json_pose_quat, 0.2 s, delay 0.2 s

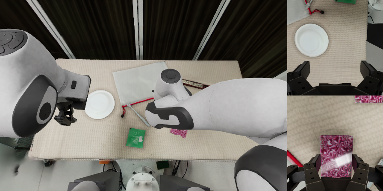R 438 -67 42, -2 0 -100, -95 32 2, 54. L 328 253 312, 1 2 -100, -100 1 -1, 85. Camera 164 26 835, 39 -1 -92, 5 -100 3
{"right": {"position": [0.438, -0.067, 0.042], "rotation": [0.008, 0.584, -0.812, -0.009], "gripper": 0.054}, "left": {"position": [0.328, 0.253, 0.312], "rotation": [0.010, -0.705, 0.709, 0.004], "gripper": 0.085}}

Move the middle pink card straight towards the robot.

{"right": {"position": [0.378, -0.073, 0.042], "rotation": [0.007, 0.584, -0.812, -0.008], "gripper": 0.051}}
